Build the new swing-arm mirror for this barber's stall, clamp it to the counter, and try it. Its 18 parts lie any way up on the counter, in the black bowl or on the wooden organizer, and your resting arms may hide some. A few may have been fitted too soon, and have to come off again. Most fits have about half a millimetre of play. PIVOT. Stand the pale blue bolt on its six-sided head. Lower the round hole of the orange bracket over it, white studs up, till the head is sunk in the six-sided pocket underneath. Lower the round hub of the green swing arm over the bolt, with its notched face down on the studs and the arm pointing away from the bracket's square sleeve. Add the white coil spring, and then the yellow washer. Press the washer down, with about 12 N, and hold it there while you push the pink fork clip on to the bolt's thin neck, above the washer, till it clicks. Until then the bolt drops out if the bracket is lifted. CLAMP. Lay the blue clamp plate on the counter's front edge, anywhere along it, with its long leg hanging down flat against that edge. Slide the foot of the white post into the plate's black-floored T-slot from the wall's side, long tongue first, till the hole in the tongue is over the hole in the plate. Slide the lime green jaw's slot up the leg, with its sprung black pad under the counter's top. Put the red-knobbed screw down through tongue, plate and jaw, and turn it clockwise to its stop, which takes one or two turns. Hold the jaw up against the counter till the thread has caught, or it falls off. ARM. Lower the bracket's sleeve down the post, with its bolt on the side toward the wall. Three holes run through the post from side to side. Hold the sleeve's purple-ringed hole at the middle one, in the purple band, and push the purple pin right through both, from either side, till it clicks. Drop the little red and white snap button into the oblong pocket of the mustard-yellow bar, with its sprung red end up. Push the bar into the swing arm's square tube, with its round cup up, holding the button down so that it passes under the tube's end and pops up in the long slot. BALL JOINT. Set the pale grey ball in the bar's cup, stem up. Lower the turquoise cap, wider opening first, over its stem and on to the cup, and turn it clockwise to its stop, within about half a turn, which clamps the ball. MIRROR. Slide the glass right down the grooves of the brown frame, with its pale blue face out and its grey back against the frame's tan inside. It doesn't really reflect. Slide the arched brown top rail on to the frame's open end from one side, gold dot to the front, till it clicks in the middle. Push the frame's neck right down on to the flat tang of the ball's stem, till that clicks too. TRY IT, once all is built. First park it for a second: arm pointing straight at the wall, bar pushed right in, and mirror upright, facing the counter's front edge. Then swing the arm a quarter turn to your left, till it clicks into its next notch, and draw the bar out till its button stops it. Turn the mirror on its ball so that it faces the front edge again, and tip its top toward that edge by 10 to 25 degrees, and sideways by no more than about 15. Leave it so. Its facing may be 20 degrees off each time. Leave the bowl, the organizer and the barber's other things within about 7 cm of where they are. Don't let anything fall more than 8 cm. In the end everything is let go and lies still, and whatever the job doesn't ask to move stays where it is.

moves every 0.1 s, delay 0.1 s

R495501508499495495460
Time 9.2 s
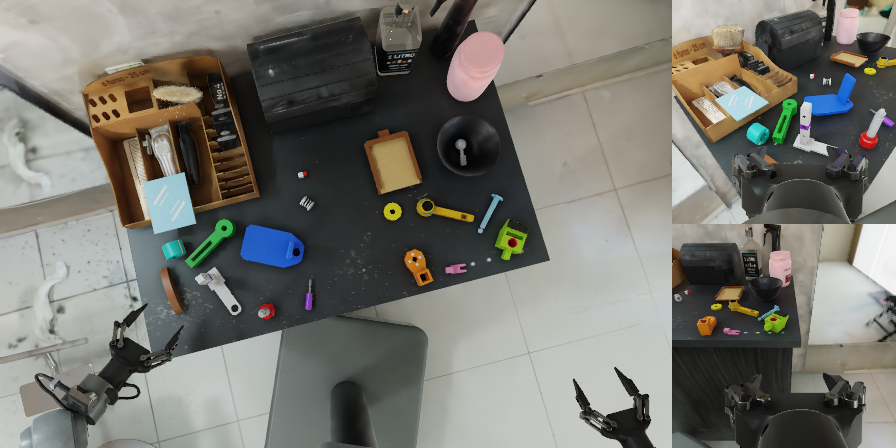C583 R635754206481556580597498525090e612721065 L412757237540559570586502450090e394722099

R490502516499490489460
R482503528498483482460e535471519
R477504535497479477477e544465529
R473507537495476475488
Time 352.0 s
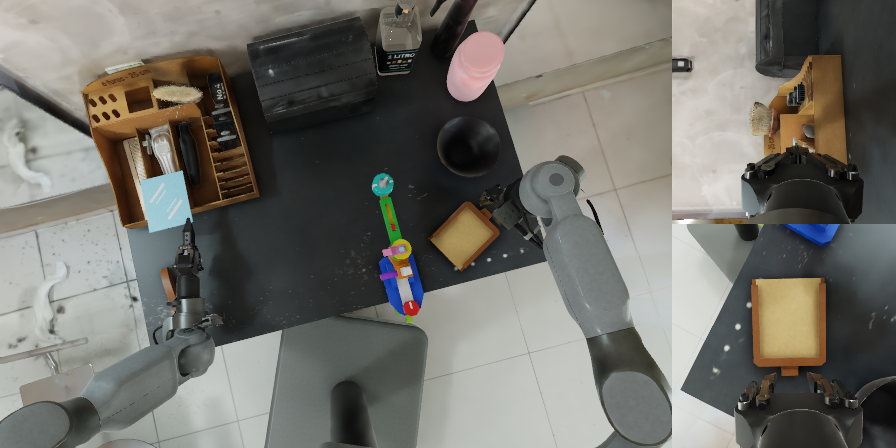C583 R592782293499600500431499573046e612680207 L419765289495508600500600493004e385683190

R501516498e494500504
R502506499
hold
R500499501500500500466
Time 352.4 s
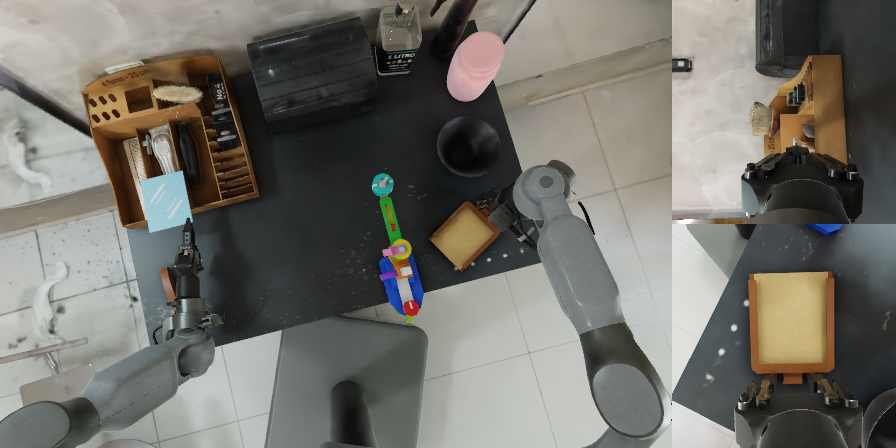C583 R592787292499600499431500573046e611681208 L419765289495508600500600493004e385683190

R500500501500500500467
R501500500500500500476
R501500500500500500488
R501500500500500500487
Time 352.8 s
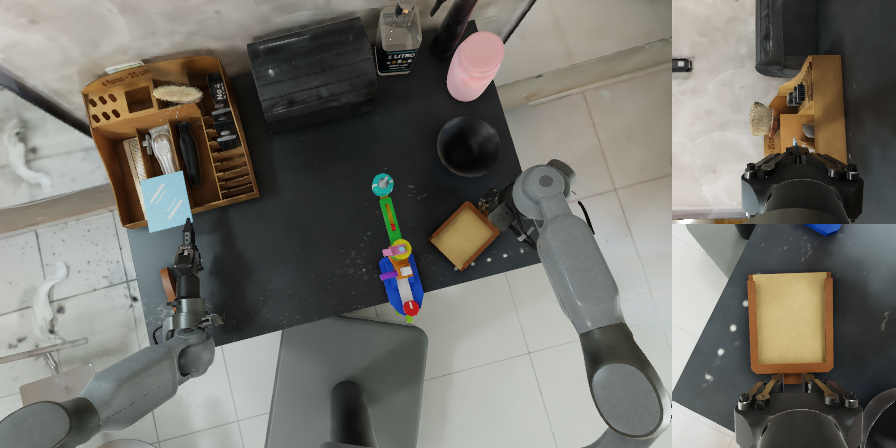C583 R592787293499600499431500572026e611680208 L419765289495508600500600492004e385681189

R501500500500500500487
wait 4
R501492500 L507495497500502497497
R501483500 L515490493499503495497
R494462497500503506490 L532476484498509492497
R487447493500505512490 L547466476497514489497
R481446488501508520490 L552461472497517490497
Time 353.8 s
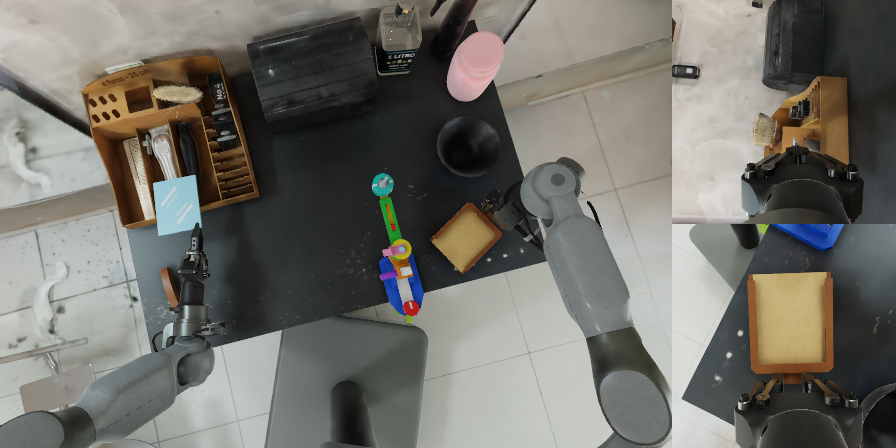C583 R590775290491600497434496575026e615677204 L431757284508510599511599489004e389671186

R476454482500510526490 L553463471496519492497
R476462478499512528490e535495466 L552464471496521495497
R477465478499512528490e535499464 L552463471496522497497e529449471
R477468477499512527490 L551463472496523500497e530452465
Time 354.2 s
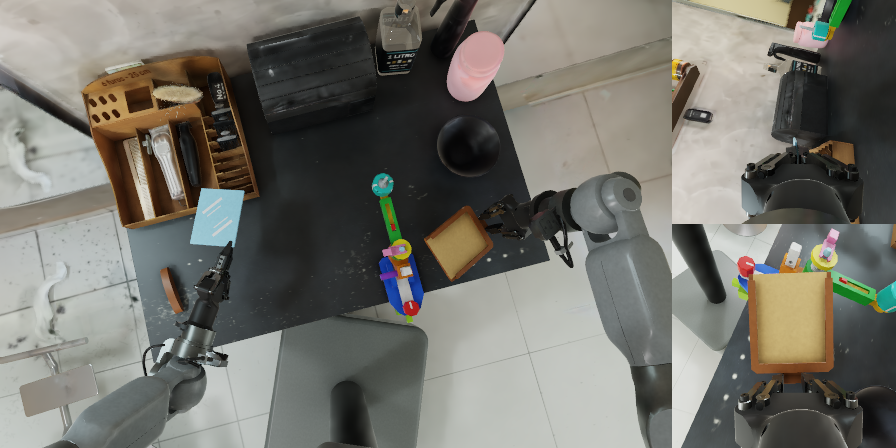C583 R578759282454589500452475584026e627676192 L454742272539514591515596478004e400648179

R477471477499512527490 L551462473497523502497
R475472476499511528490 L551463473498524506497
R475472475499511529490 L552463472498525509497
R482479480500509522490 L552462473499525512497
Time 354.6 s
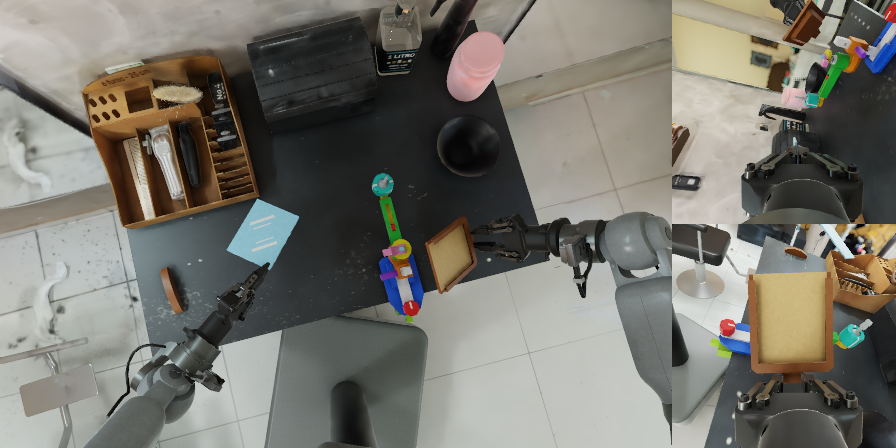C583 R567747273424565509479462590026e639680179 L475728260567523571500595470004e415632165

R489486485500506515490 L552462474500526514497e533479455
R493491493500503508490 L552463475502525517497e528486455
R497496498 L552461477504524519497
R498497500 L553463476505524522497
